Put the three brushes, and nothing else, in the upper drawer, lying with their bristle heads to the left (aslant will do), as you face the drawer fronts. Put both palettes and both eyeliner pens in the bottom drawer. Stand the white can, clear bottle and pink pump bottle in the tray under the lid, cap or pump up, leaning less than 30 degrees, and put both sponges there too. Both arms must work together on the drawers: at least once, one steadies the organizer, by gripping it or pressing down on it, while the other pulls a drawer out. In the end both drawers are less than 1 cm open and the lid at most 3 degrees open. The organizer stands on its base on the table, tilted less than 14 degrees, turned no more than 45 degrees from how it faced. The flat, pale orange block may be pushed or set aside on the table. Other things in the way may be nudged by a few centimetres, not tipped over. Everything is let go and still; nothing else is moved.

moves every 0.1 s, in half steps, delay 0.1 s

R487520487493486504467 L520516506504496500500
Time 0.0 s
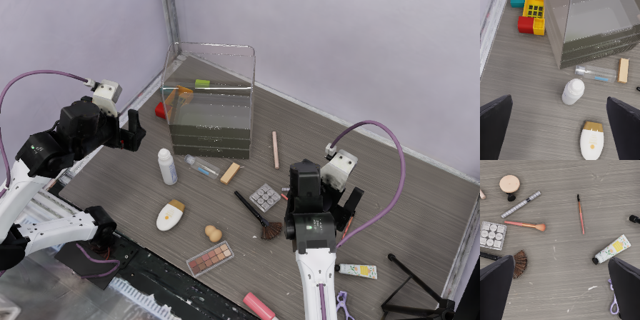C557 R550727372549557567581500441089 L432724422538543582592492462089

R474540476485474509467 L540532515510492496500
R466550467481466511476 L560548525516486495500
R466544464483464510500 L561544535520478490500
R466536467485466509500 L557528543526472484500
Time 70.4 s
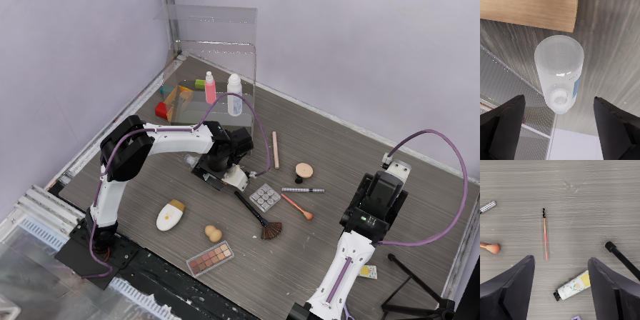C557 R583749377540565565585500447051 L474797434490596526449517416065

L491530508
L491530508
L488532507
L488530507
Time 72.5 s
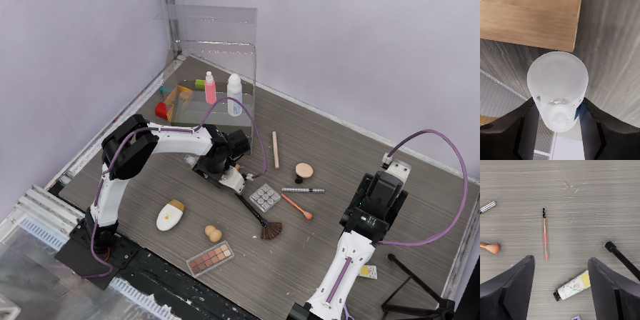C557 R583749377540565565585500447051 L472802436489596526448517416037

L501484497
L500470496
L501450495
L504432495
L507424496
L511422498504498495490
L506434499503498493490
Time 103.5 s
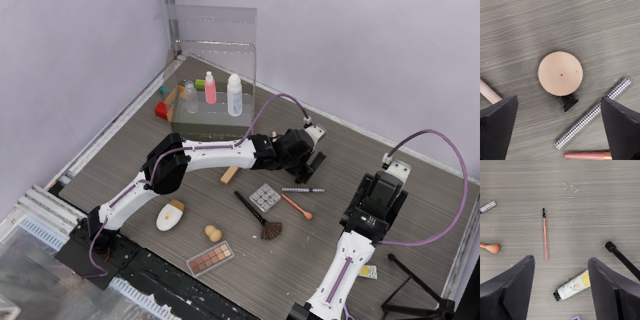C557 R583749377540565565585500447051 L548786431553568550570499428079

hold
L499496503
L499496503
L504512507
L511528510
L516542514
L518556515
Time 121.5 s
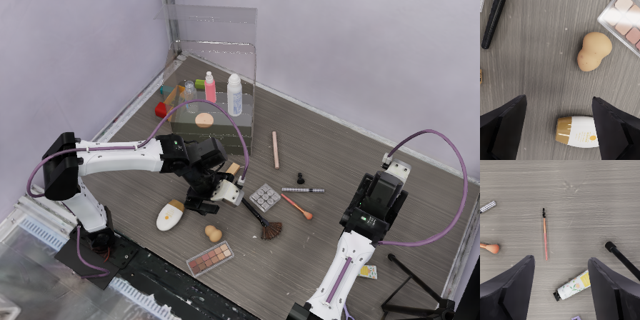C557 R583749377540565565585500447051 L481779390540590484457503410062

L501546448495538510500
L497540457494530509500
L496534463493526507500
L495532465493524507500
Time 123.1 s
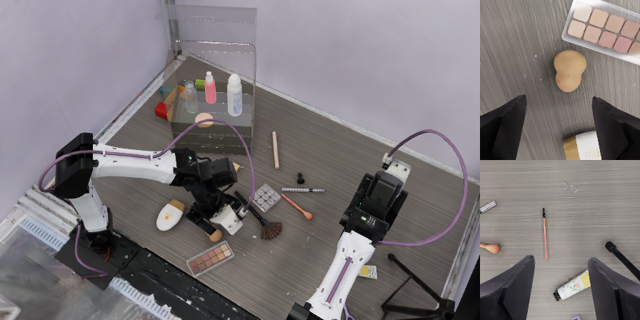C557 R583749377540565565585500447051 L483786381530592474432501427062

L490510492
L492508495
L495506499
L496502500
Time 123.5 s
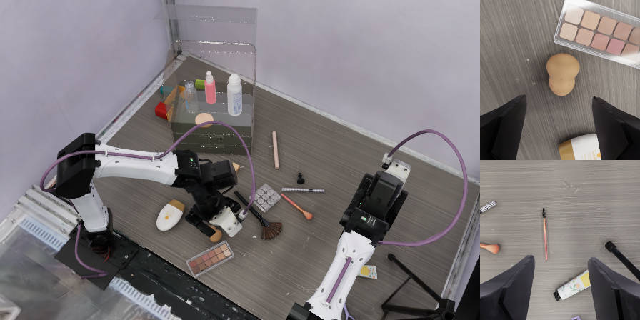C557 R583749377540565565585500447051 L482787379528592472431499427062

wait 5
L502518499500506500500
L502538496500512500500
L504552495500514500500
L511554495501514497500
L520534497502510492500
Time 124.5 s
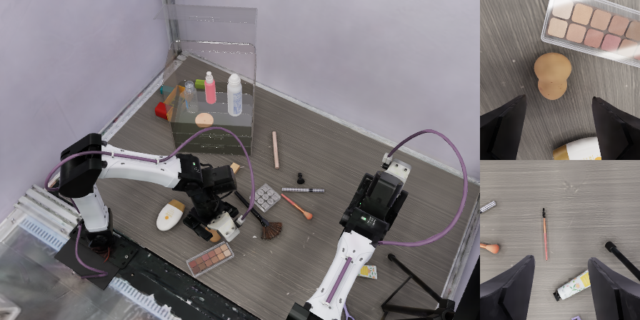C557 R583749377540565565585500447051 L479794379522593470429494430062

L525524499503508489500
L526520500502506487500
L524522502501504490500
L519520500502504492500
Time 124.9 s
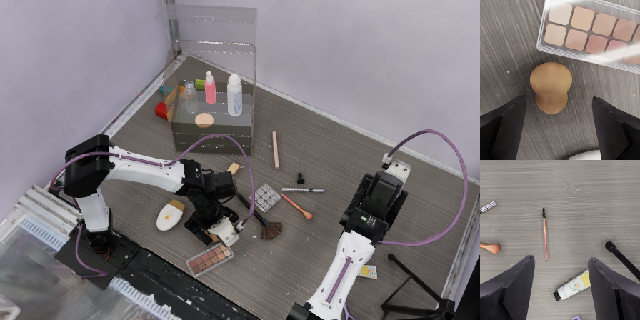C557 R583749377540565565585500447051 L480798378523593470428496431062

L519516500502504492500
L519514500502504492500
L517516501500502493500
L517518501500502493500
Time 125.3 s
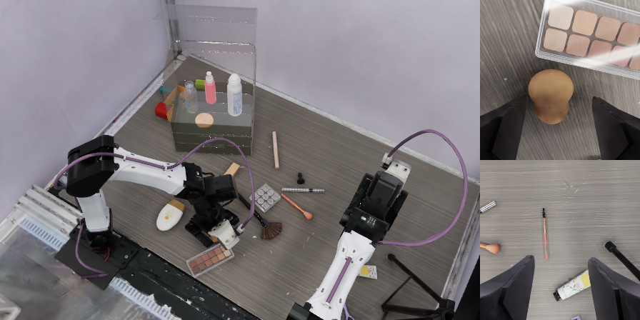C557 R583749377540565565585500447051 L480801378523593470427496432062

L515514502500502493500
L515506502500502493500
L517502501500502493500
L515500502500502493500
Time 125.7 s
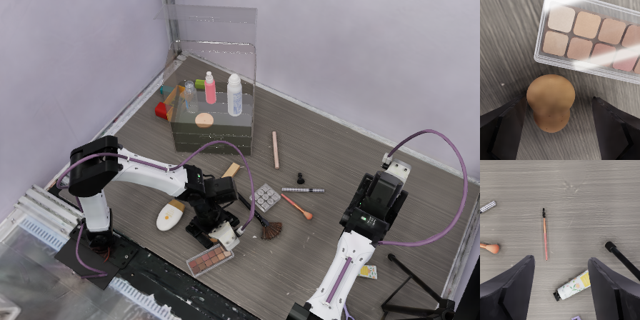C557 R583749377540565565585500447051 L481803378523593471427497432062

L515500502501502495500
L513500502
L510500501
L508498502
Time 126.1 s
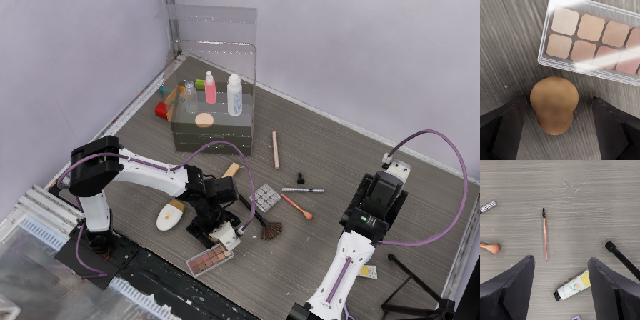C557 R583749377540565565585500447051 L481803378524592471427498432062

L507498500
L504498500
hold
hold
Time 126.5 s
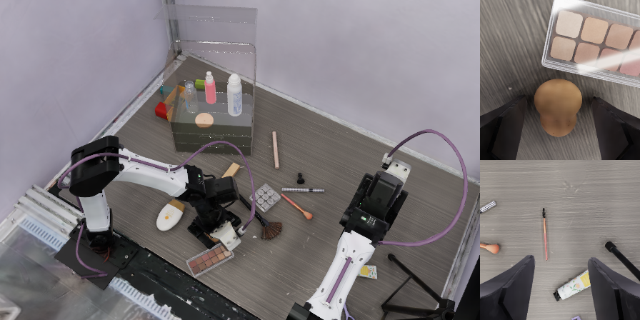C557 R583749377540565565585500447051 L482803378525592471427499432062

hold
L502498499499500498460
L501498502499500498460
L501498502500500500468
L500498500500500500491
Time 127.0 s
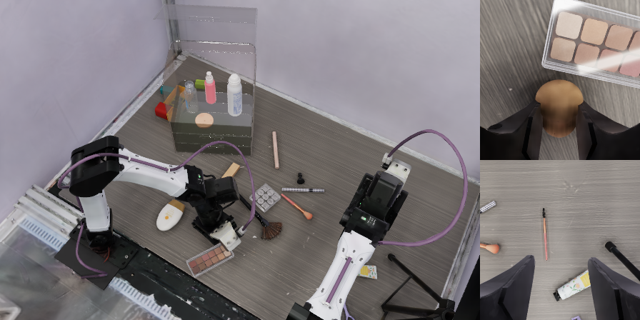C557 R583749377540565565585500447051 L482803378525592471426499432028

L500498500500500500491
L501498502500500500491
L498484504
L496468505
L494450506
L494434506
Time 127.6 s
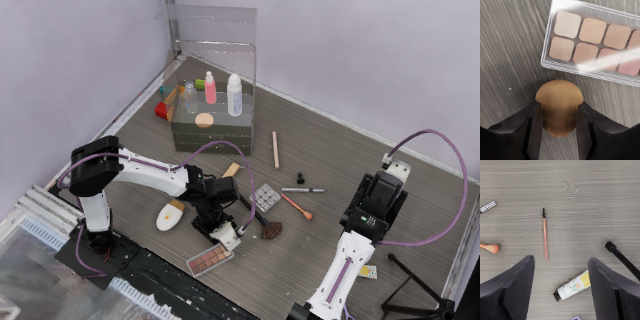C557 R583749377540565565585500447051 L482802378524592470426498433028

L494432506
L490436506
L487456506
L487472506
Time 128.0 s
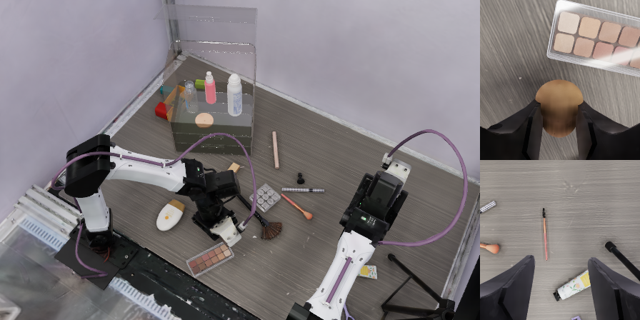C557 R583749377540565565585500447051 L483794378525592470425499434028

L490480506
L494480506
L497480507
L499478505
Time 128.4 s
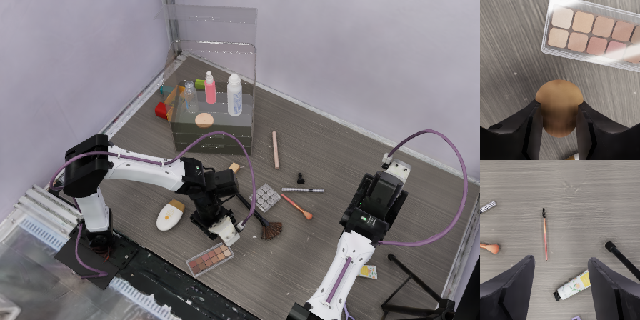C557 R583749377540565565585500447051 L481794378523593470425497434028

L501480506
L502484503
L501494502
hold
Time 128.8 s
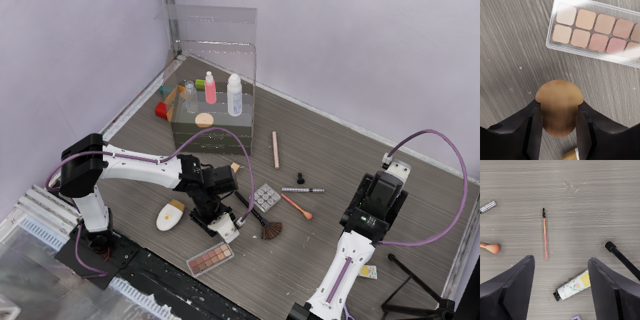C557 R583749377540565565585500447051 L481791379526592470426499433028

hold
hold
L497492514497484499490
L496480528495468496490
L494470541494454494490
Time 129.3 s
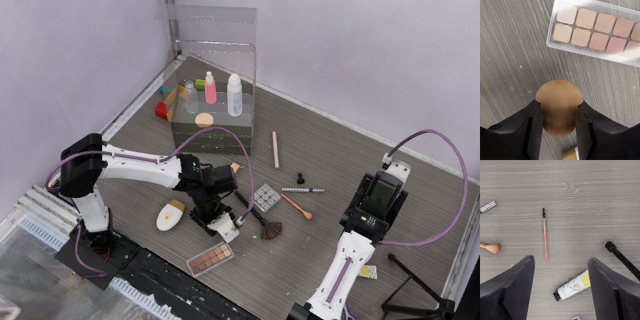C557 R583749377540565565585500447051 L481791381527592471428499430028

L494464544493448493490
L493466542491444494490
L493472542491444494490
L492474545491442494490
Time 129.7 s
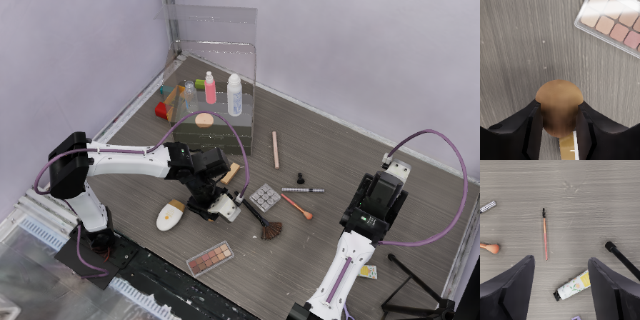C557 R583749377540565565585500447051 L481784388538589476447500415028

L495474545493442493490
L494474548495440491490
L495476550496440490490
L495478553498438492490
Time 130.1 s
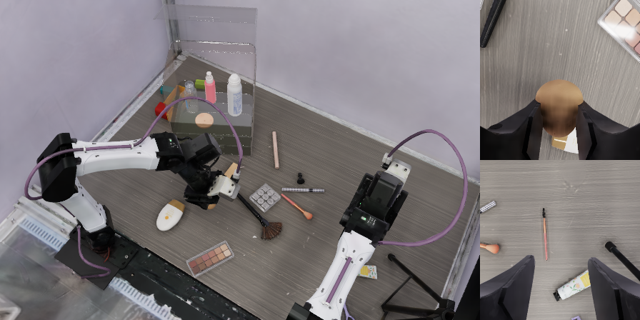C557 R583749377540565565585500447051 L480778394548586484470498405028

L496478554499438491490
L497476556499436491490
L498474558501436490490
L499472559503436489490
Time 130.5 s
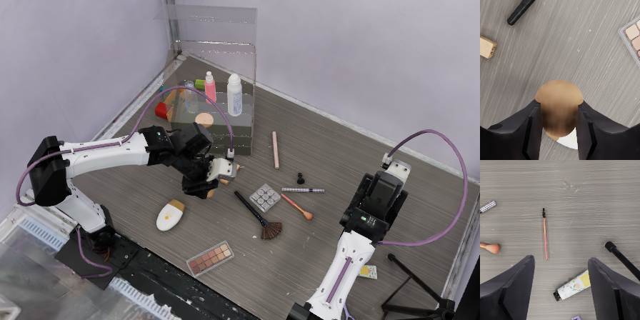C557 R583749377540565565585500447051 L479773401554584496496497400028

L501470563504436488490
L502466564504436488490
L504462568506434487490
L505456570509434485490
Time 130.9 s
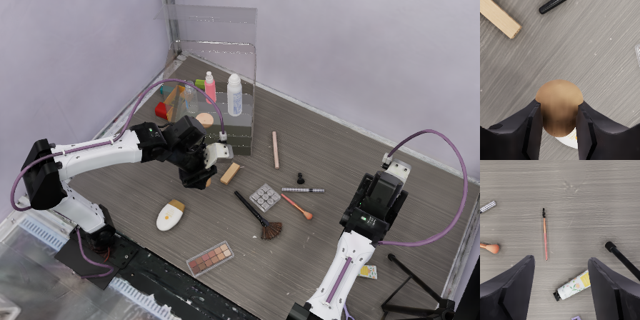C557 R583749377540565565585500447051 L477770407555583509522497402028

L506450571511434484490
L507448573513434483490
L505446574513432483490
L504448575513432483490
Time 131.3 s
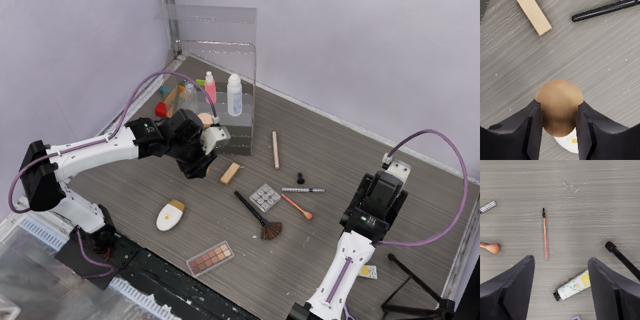C557 R583749377540565565585500447051 L476764415553581526546498411028

L501450574514432484490
L498452574514432484490
L495454573513432487490
L493460572513430490490
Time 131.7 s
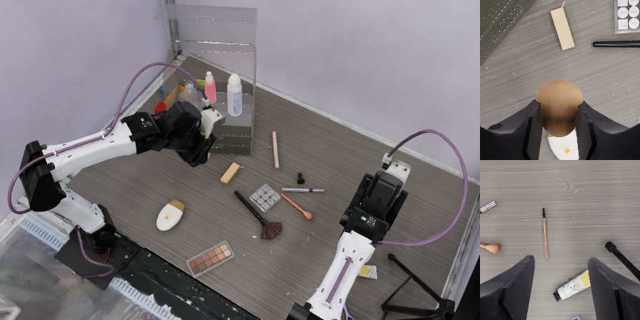C557 R583749377540565565585500447051 L476756422550575543567498426028

L491466573512430493490
L490472576511430495490
L489474577512430497490
L492480591512438497490
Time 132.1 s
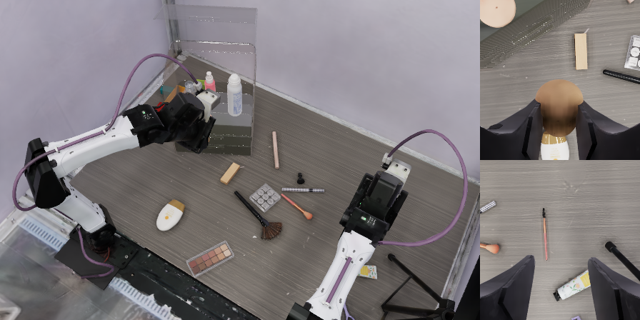C557 R583749377540565565585500447051 L476750431539572557584497446028

L498484604512446497490
L497496584509462499490
L505502586507474500490
L514506585507484500490
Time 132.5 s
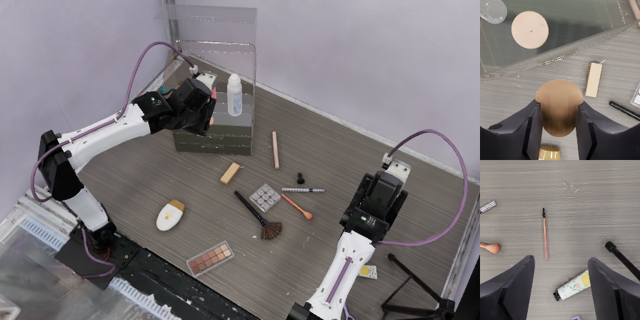C557 R583749377540565565585500447051 L476748442529571565592498461028

L515502575509486499490
L522506582507492500490
L530504587509496499490
L530498576509498499490
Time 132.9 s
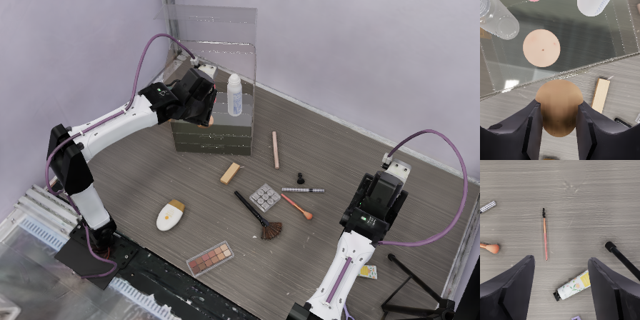C557 R583749377540565565585500447051 L477749452525571566594498465028

L529508583509496499490
L531518582509498499490
L529542571508498498490
L523562556510498496490
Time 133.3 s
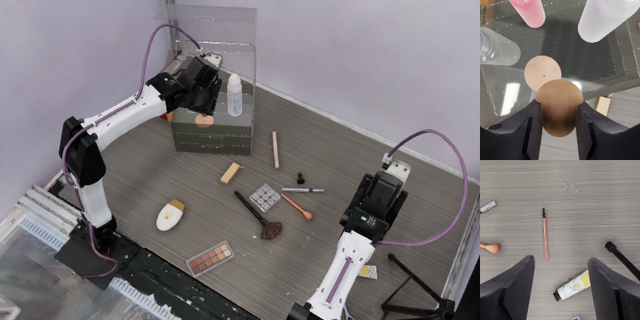C557 R583749377540565565585500447051 L479751461525571566594498466028

L516562535509498499490
L519560531509498499490
L520542537510496496490
L521540541510496496490
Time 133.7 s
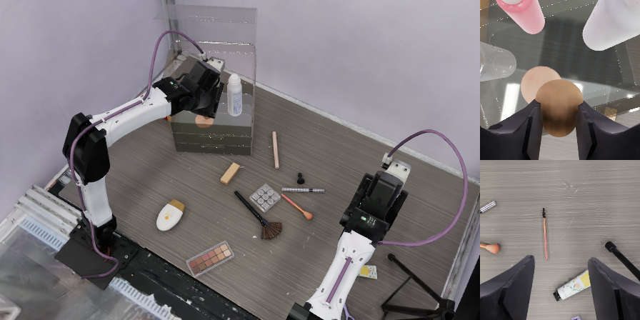C557 R583749377540565565585500447051 L480758463526571566594498465028

L514546538509496499490
L510546531507496500490
L508542528507496500490
L511536529507496500490
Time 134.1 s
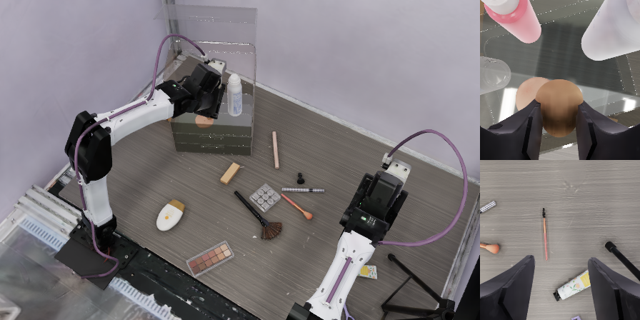C557 R583749377540565565585500447051 L481762466527570566594498465028

L509532527507494500490
L507536524505494501490
L504538521504494502490
L503538520504494502490
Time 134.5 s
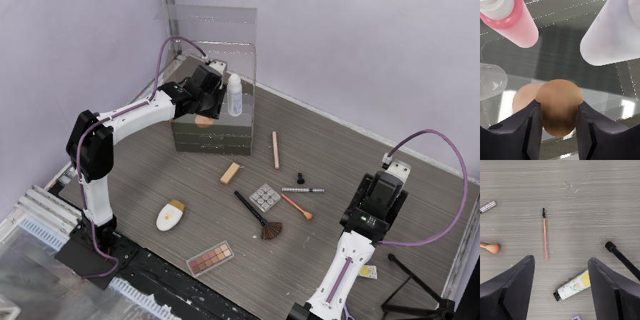C557 R583749377540565565585500447051 L482764467527569567593497465028

L502534518504494502490
L502530518505494501490
L503526517505494501490
L503524517505494501490
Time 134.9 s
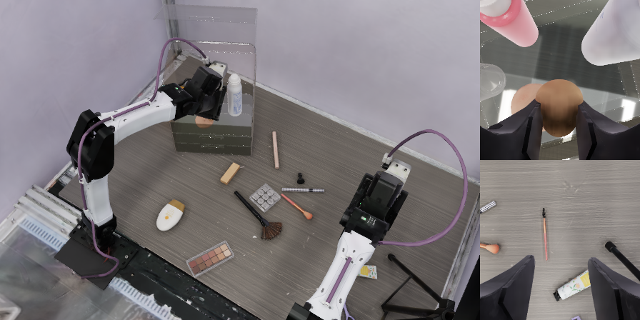C557 R583749377540565565585500447051 L482765467527570566594497465028

L503522517505494501490
L503522517505494501490
L500520516504494502490
L498512513504496502490
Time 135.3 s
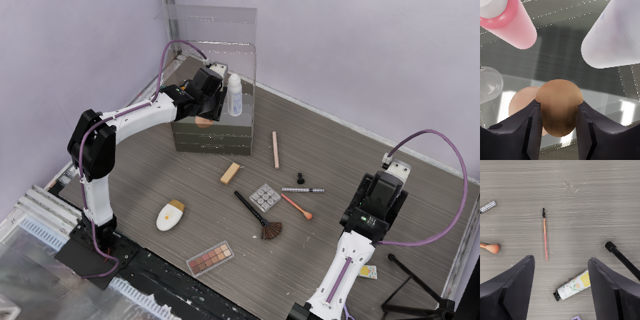C557 R583749377540565565585500447051 L483768468527569567594498465028

L498502508
L498496504
L497494502
L497496499
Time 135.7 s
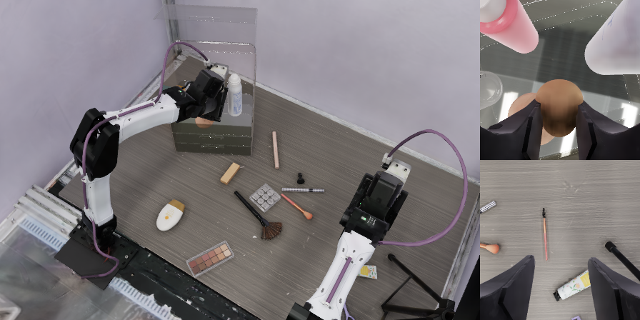C557 R583749377540565565585500447051 L483768469525568569594499467028

hold
hold
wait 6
R474506516502496499538 L499498498500500500532
R449514529505492497538 L499498498500500500532
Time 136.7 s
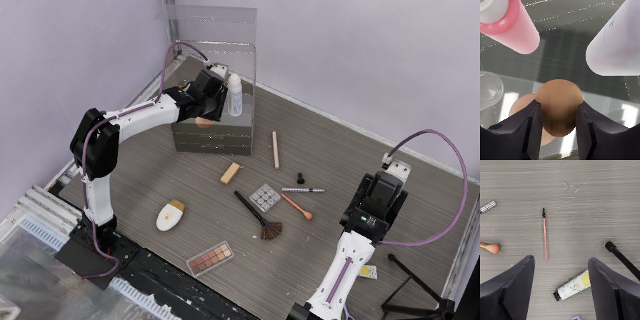C557 R583749377540565565585500447062 L483768469525568569594499467033

R444516532505492497527 L499498498500500500525
R436520537508494498500
R441510538511498495500
R434510545515498493500
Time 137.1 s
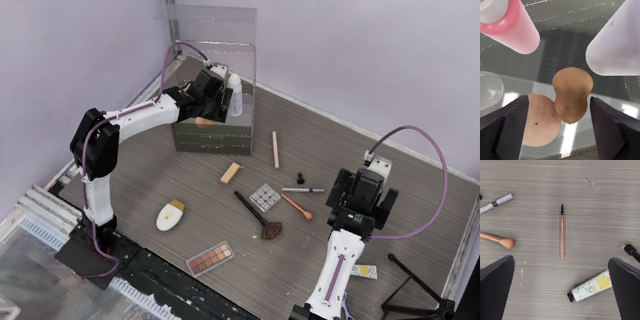C557 R573753383535564568589500454089 L483768469525568569594499467059

R453504531513500494500
R456504532514502496500 L493490493
R455502534516502495500 L487480487
R439508542516500495500 L481472481
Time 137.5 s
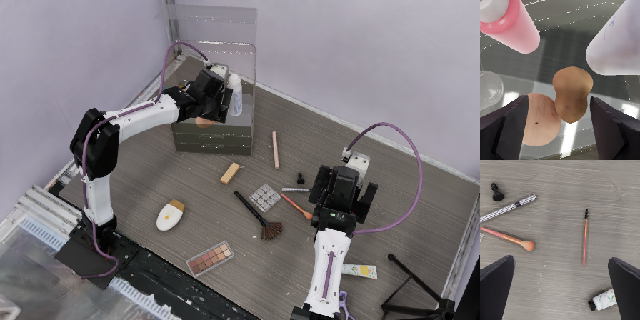C557 R564756388534561571590500457089 L482768469525569568594499467059

R445506536513498494500 L482470483
R450508537514502496500 L483468480
R452514541511502495500 L480472479
R438526547511500495500 L477472474
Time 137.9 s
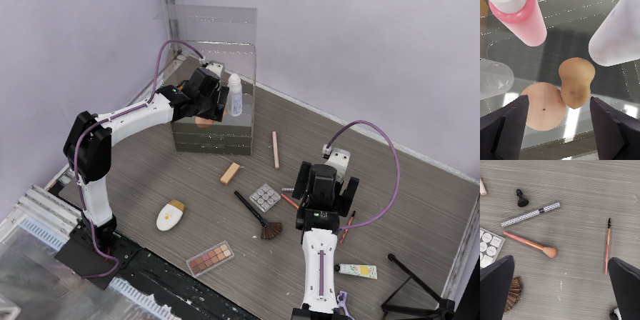C557 R553756394532556577592500462089 L480763466525568569594499467059

R449528538508500498500 L482478478
R452528536508502498500 L488474472
R451522539511502498500 L493472465
R435522547512500497500 L493470458
